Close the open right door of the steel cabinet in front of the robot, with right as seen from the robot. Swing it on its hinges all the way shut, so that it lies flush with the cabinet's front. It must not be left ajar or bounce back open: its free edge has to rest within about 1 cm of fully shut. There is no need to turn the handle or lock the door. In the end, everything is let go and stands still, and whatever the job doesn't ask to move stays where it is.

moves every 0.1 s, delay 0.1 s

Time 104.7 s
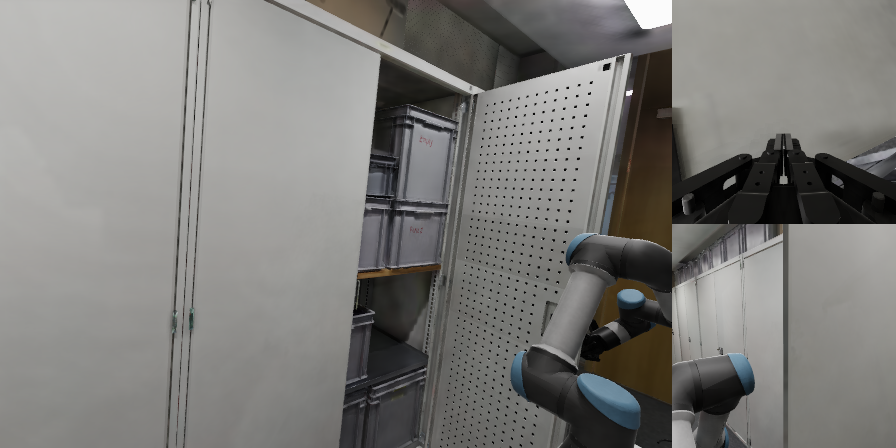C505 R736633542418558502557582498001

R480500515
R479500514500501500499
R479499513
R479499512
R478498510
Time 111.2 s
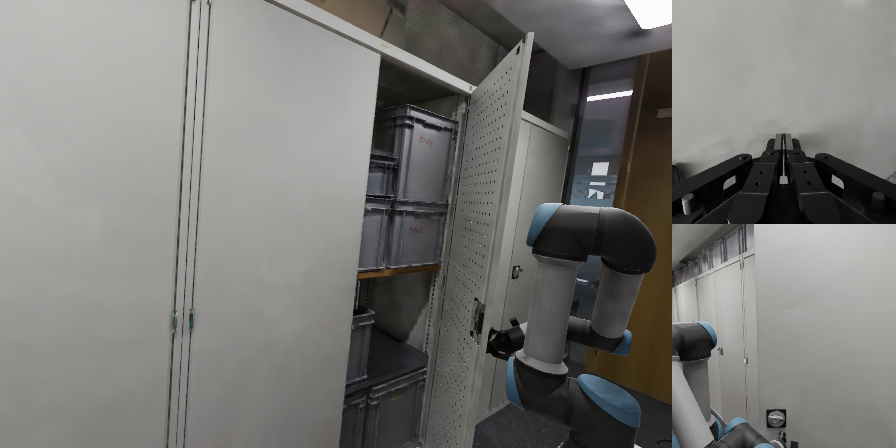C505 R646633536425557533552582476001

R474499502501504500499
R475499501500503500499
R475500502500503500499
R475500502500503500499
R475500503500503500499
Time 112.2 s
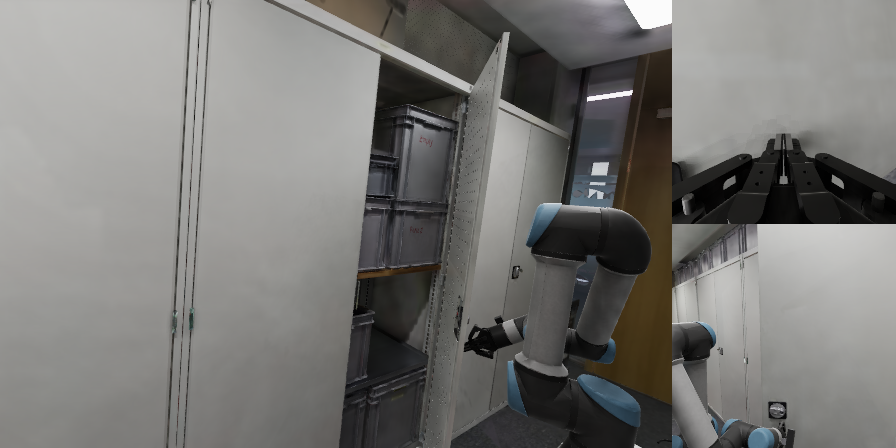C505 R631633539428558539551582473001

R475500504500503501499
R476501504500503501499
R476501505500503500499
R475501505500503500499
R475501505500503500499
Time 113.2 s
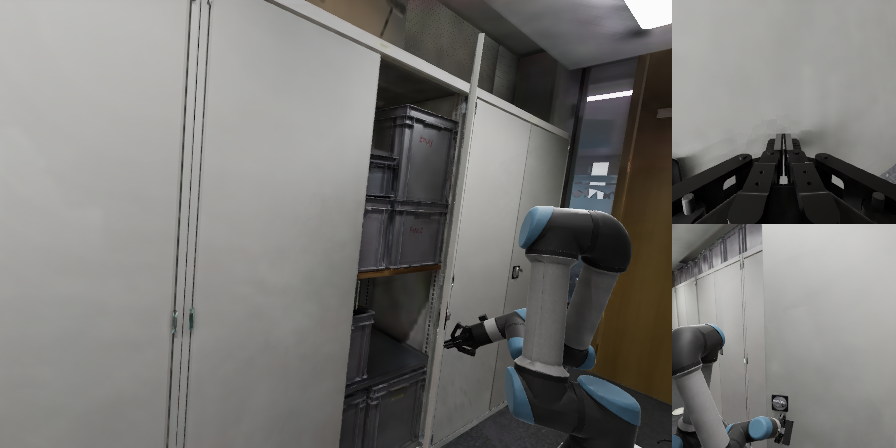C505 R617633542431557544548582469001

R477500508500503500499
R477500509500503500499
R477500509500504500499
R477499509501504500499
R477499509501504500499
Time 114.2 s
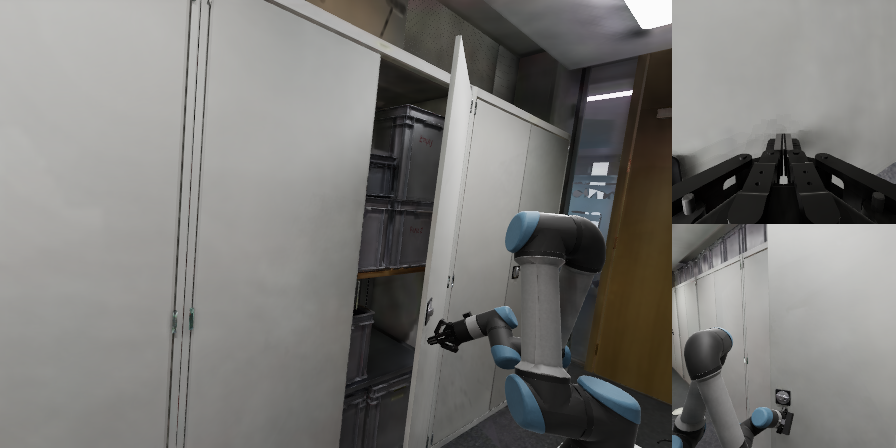C505 R604633548434557548546582466001

R477500511500504500499
R477500511500504500499
R477499511500504500499
R479499511500503500499
R479499511500503500499
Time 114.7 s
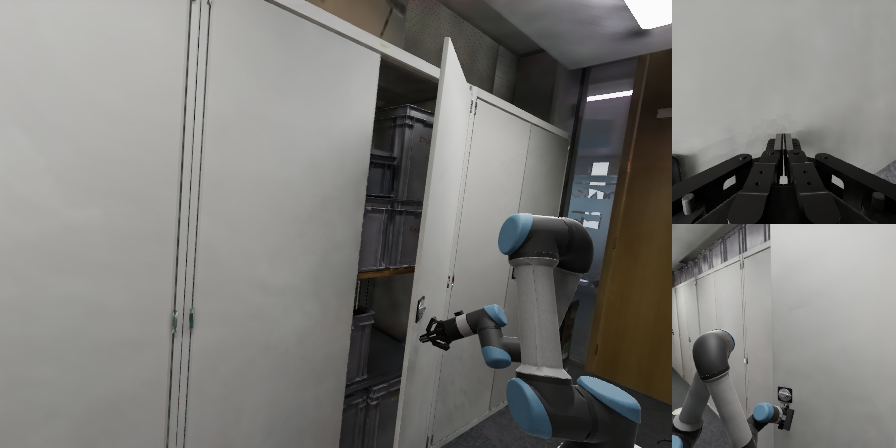C505 R597633551436558551545582464001

R479500512501503500499
R479500512501503500499
R479500513501503500499
R479500513500504500499
R479500513500504500499
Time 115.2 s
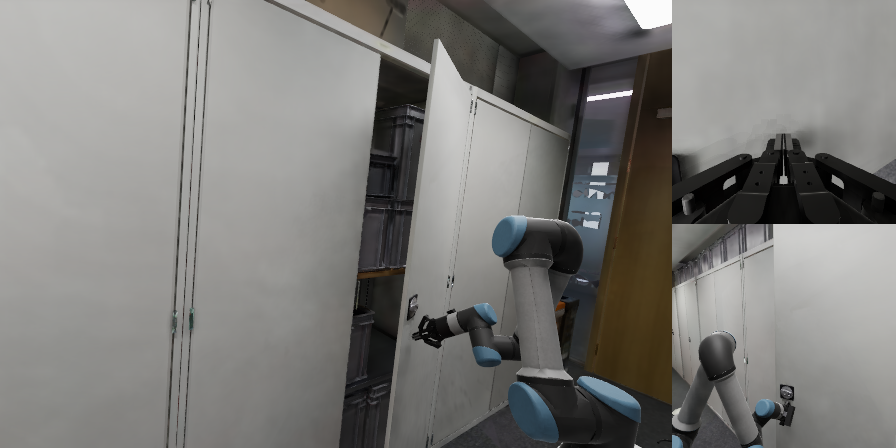C505 R591633555438557553544582463001

R479500513500504500499
R479500512500503500499
R480499513500503500499
R480499513500503500499
R480499514500503500499
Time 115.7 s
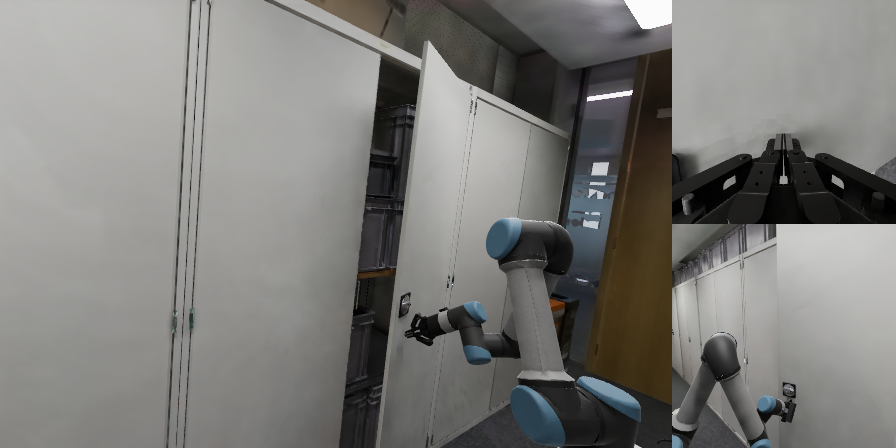C505 R585633558440558555542582461001

R480500515500504500499
R480500515500504500499
R480500515500504500499
R480500515500504500499
R481500514500503500499
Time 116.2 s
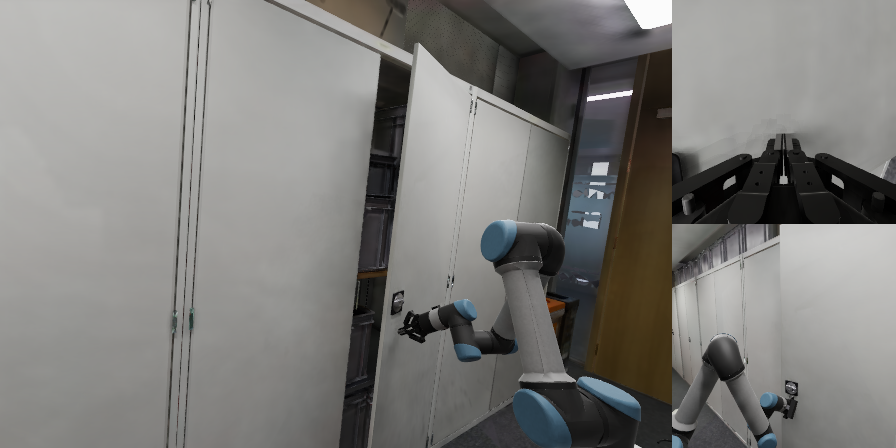C505 R579633563442558557541582459001

R481500515500503500499
R481500515500503500499
R481501516500503500499
R481501516500503500499
R481501516500504500499
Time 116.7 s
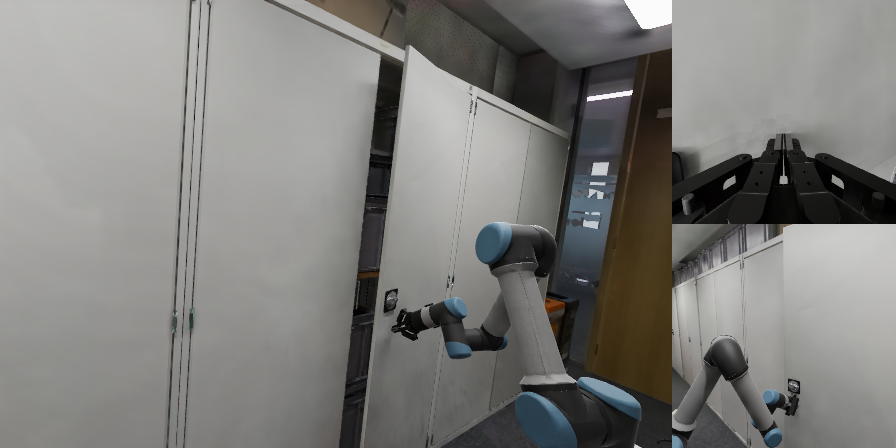C505 R573633568444557559539582458001

R482501516500504500499
R482500516500504500499
R482500516500503500499
R483500515500503500499
R485500515
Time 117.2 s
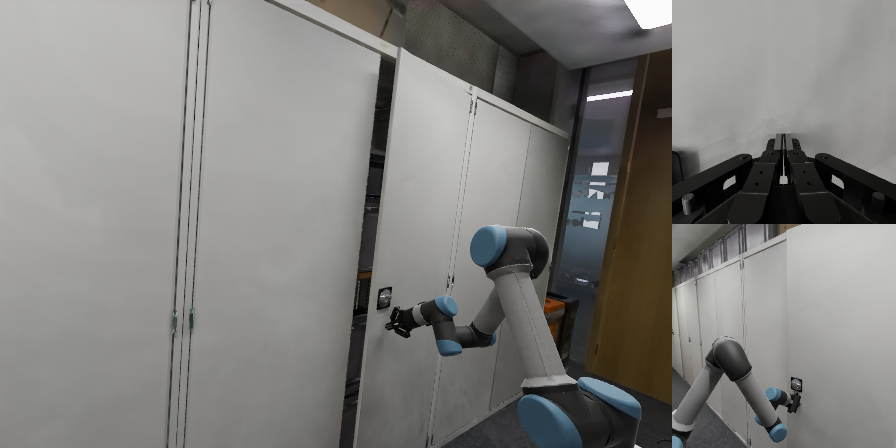C505 R568633572446557562538582457001

R487501514500503500499
R488501513
R489501511
R490501510
R491501509500502500499
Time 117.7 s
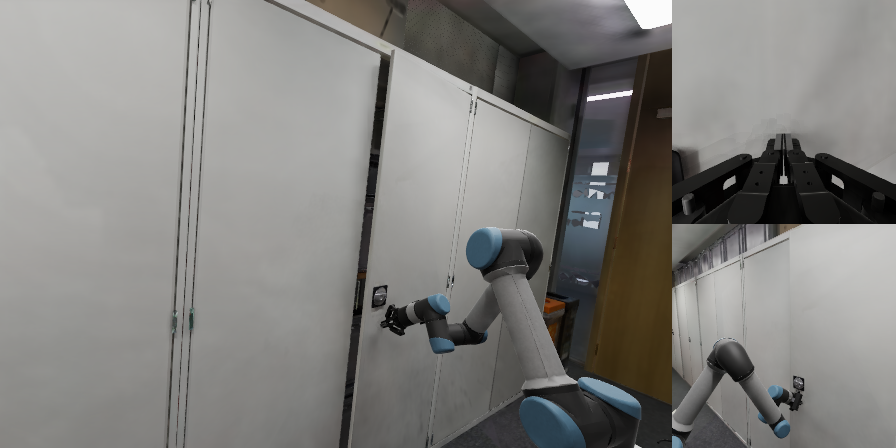C505 R564633577448557563537582456001

R492500508
R493500508
R494500507
R495501506500502500499
R495501506
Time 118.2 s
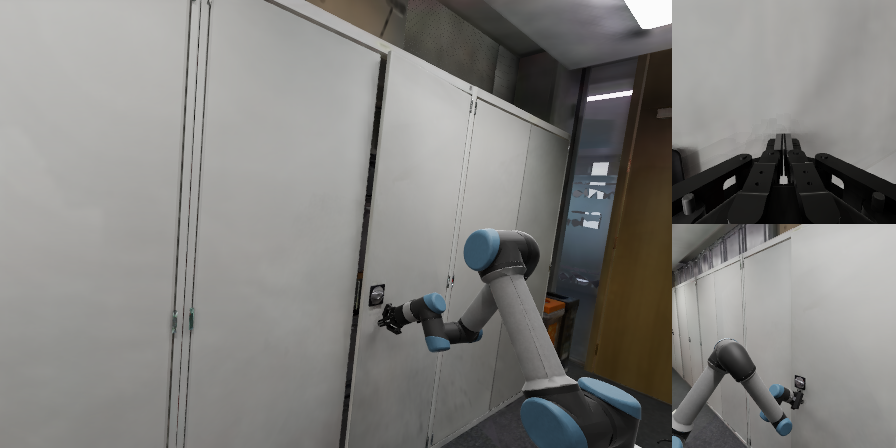C505 R561633579448557564536582455001

R496501505
R496501504
R496501504
R497501504
R497501503
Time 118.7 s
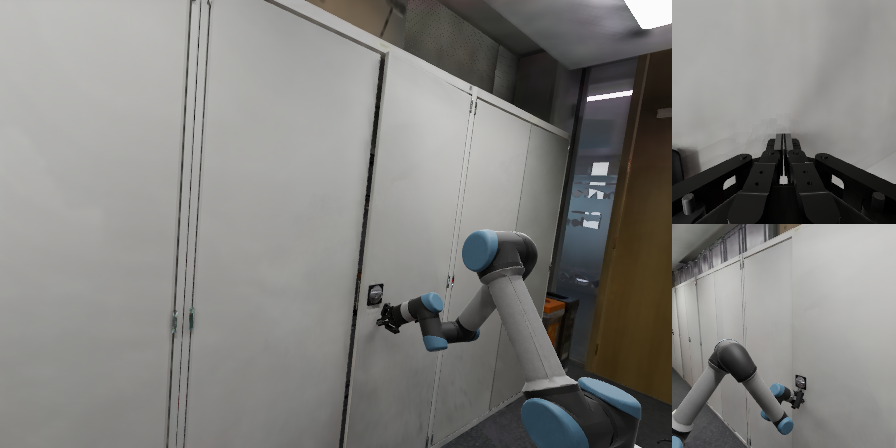C505 R560633581449557565535582455001

R497501503
R497501503
R497500503
R497500503500501500499
R497500503
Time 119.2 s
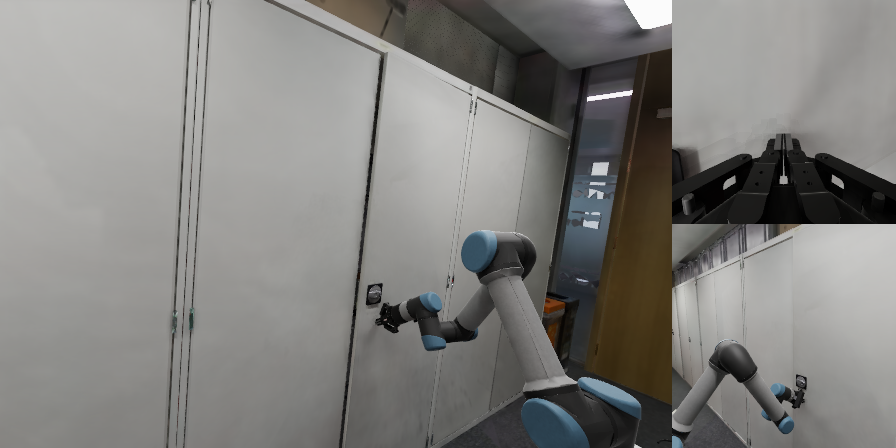C505 R559633582449557565535582455001

R497501503
R497501503
R497501503
R498501502
hold
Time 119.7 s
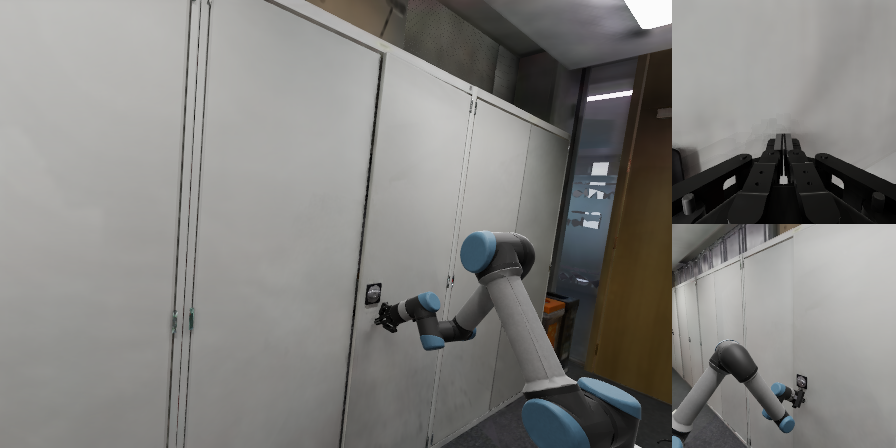C505 R558633583450557565535582455001

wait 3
R499500501
R498500503
R497500504
R497500504
R497500504
R497500504
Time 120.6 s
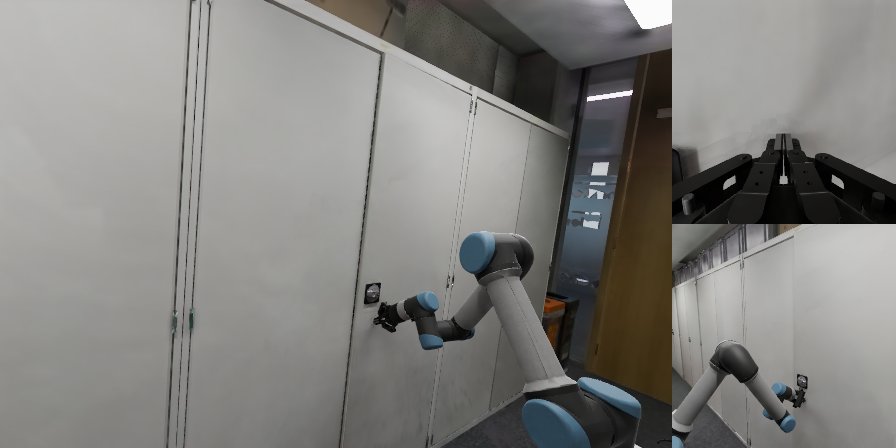C505 R557633584450557565535582455001

R497500504
R498500504
R498500503
R498500503
R498500503
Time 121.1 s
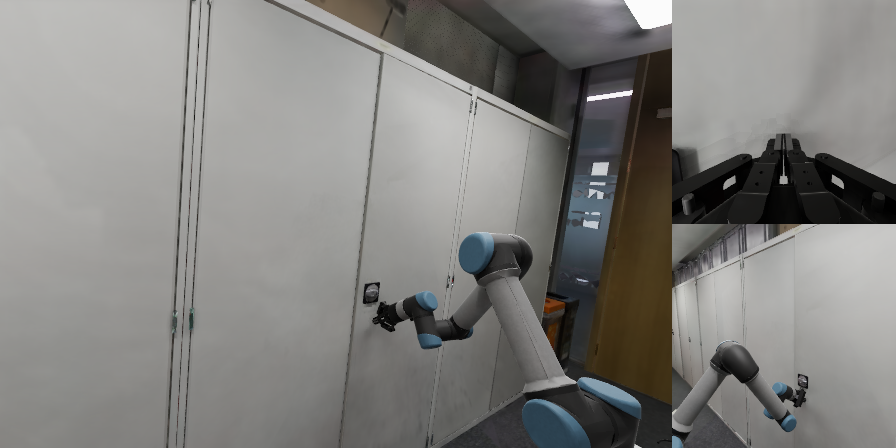C505 R556633585450557565535582455001

R497500503
R497500503
R497500503
R498500503
R498500503
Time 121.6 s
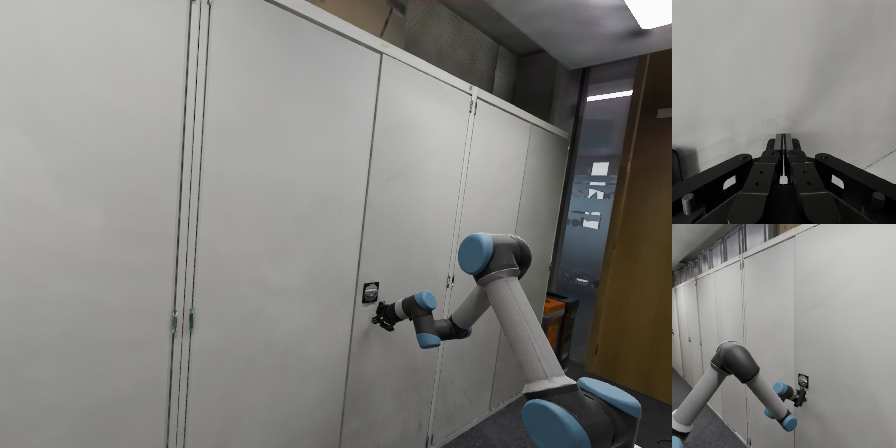C505 R556633586450557565535582455001

R499500502
hold
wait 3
R503496496
R506493493
R509489489
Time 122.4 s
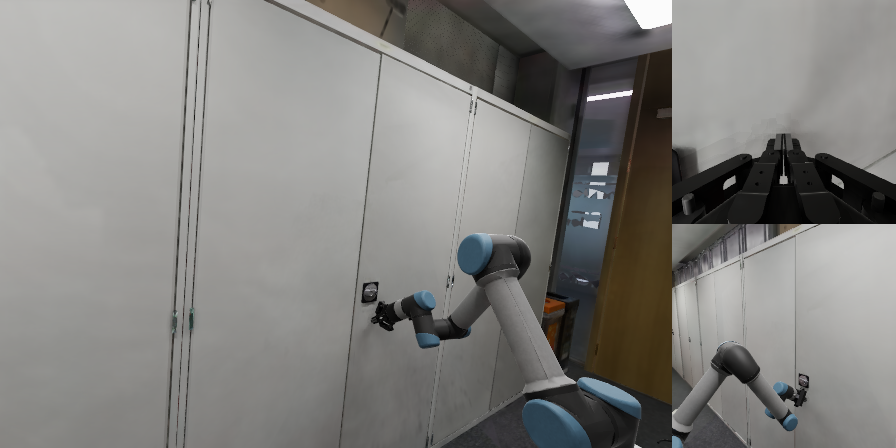C505 R555633586450557565535582455001

R511486486
R510487488
R511486487500501500540
R512485487500501500540
R513484486500501500540
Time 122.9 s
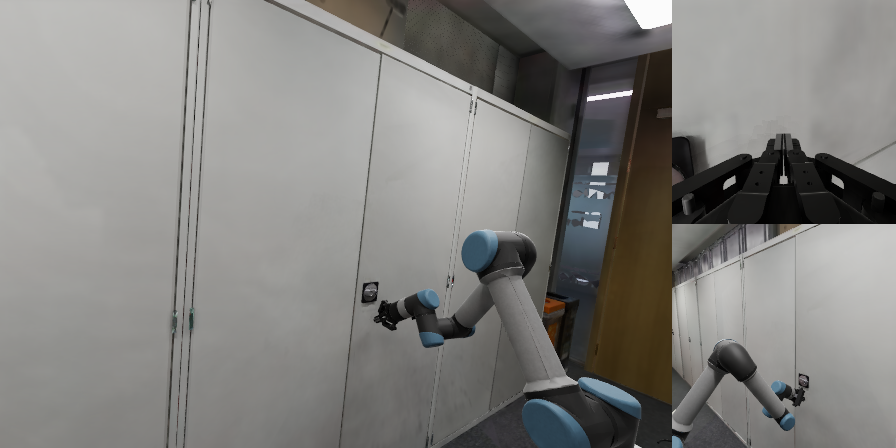C505 R558630582450558565535582454001

R514483485500500500540
R514483485501500500540
R514483485501500500540
R514483485501500500540
R514483484501500500540
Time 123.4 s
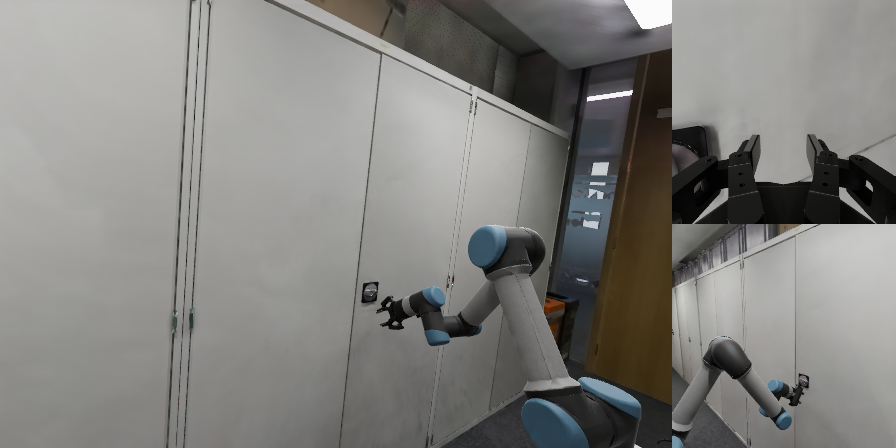C505 R561626578450558565535582454049

R514483484500500500528
R514483484500500500514
R514483484
R514483484
R511487488
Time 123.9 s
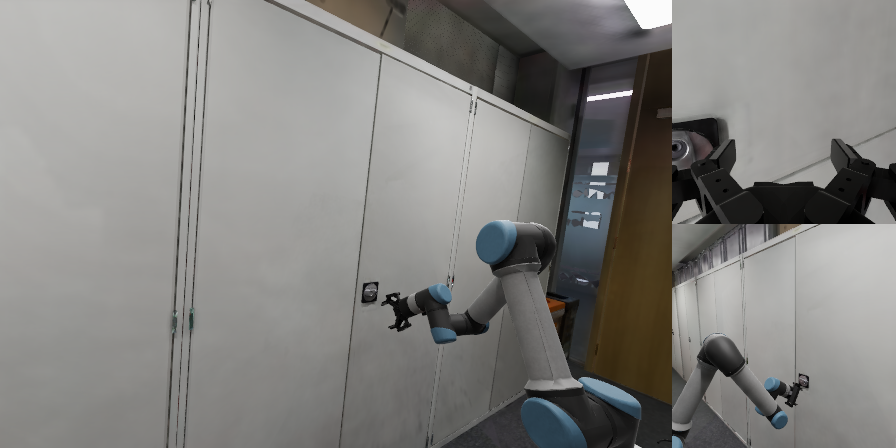C505 R565622573450558565535582454084

R508490492
R505493495
R503495497
R502496499
R502497499
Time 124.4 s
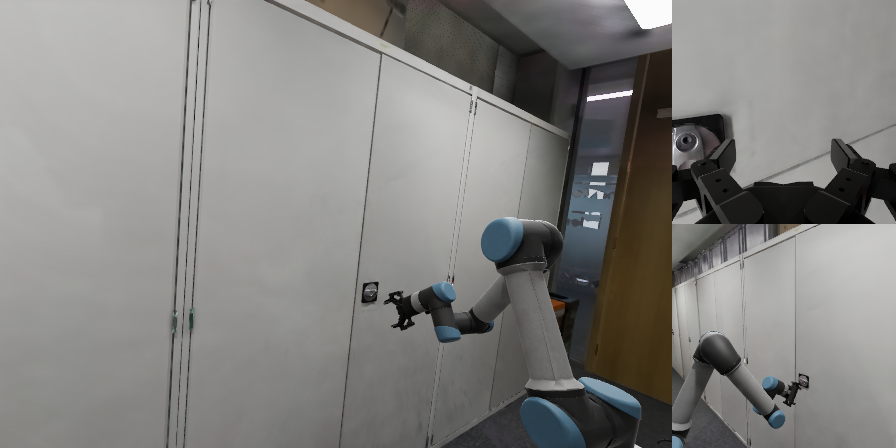C505 R567620571450558565535582454084

R502498500
R502498500
hold
hold
hold
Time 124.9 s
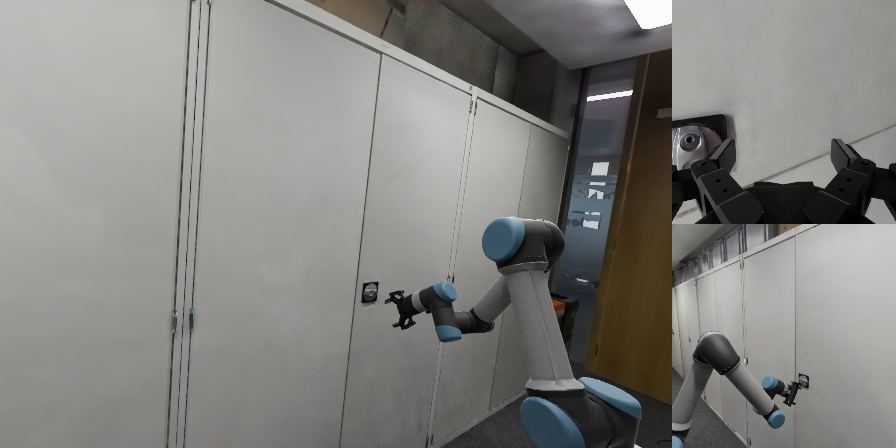C505 R567619571450558565535582454084

hold
hold
hold
hold
hold
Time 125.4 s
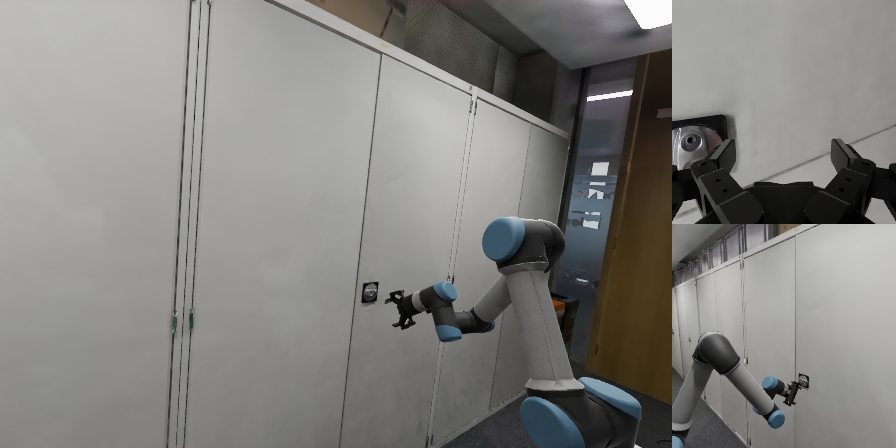C505 R567619571450558565535582454084

hold
hold
hold
hold
hold
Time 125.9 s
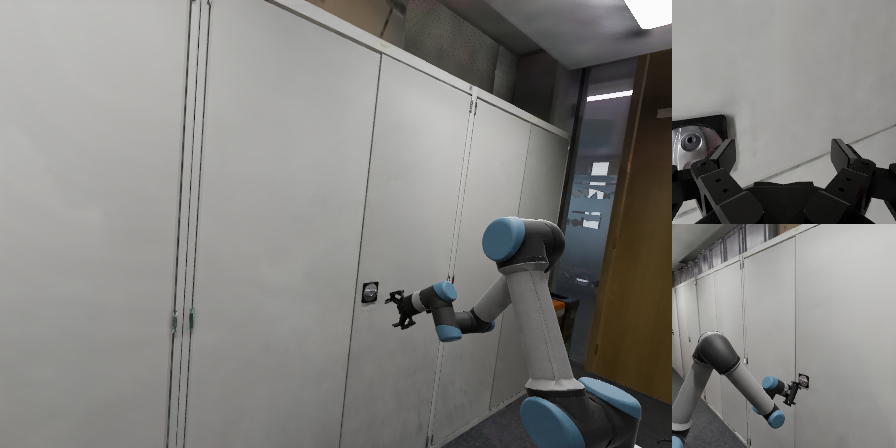C505 R567619571450558565535582454084

hold
hold
hold
hold
hold
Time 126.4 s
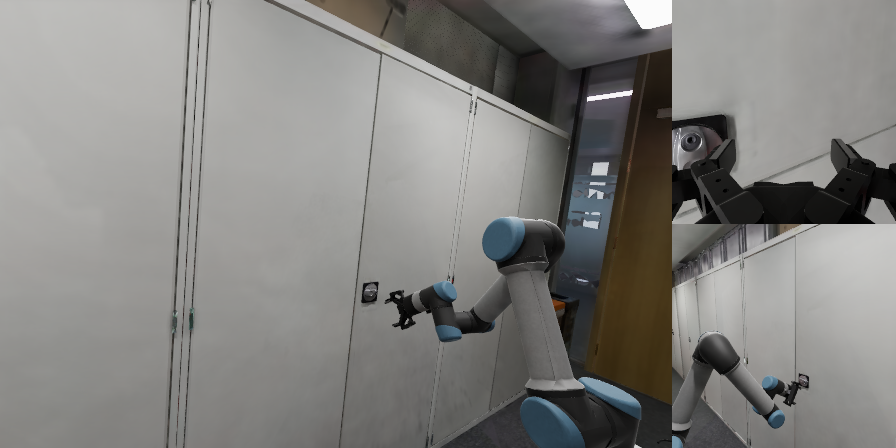C505 R567619571450558565535582454084

done
